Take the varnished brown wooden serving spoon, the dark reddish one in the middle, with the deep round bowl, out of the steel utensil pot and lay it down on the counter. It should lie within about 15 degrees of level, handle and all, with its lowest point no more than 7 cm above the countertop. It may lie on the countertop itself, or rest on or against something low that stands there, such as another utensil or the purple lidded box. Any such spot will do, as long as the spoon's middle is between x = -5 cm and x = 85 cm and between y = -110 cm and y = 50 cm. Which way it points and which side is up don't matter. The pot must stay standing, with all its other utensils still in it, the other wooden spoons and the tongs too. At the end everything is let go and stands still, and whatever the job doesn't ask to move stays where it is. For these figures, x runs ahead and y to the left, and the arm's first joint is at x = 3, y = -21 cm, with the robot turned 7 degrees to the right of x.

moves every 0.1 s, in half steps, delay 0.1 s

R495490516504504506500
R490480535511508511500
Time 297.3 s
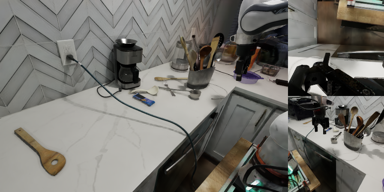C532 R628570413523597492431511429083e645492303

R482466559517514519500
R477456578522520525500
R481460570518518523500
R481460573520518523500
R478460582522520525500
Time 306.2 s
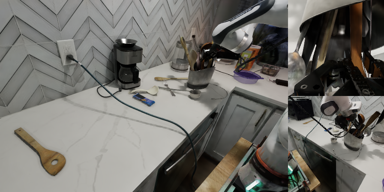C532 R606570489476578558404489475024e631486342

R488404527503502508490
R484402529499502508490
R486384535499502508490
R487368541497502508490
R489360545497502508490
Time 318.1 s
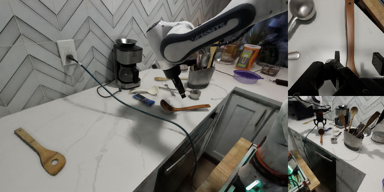C532 R555590404552585504506501400055e613487339

R507498489
R505498492
R504500494
R502500496
hold
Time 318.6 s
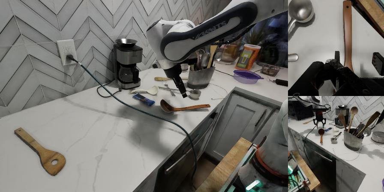C532 R556589403553585503506500400055e613487339

hold
hold
hold
hold
hold
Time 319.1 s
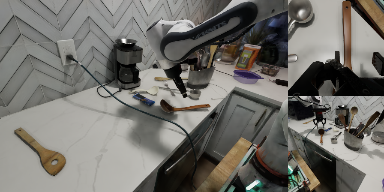C532 R556589403553584503506499400055e613487339

hold
hold
hold
hold
hold
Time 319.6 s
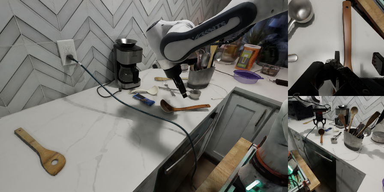C532 R556590403553584503506499400055e613487339

hold
hold
hold
hold
hold
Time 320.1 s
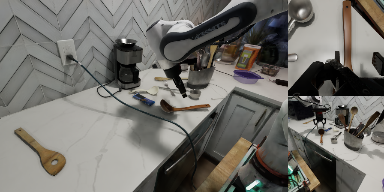C532 R556590403553584503506499400055e613487339

done
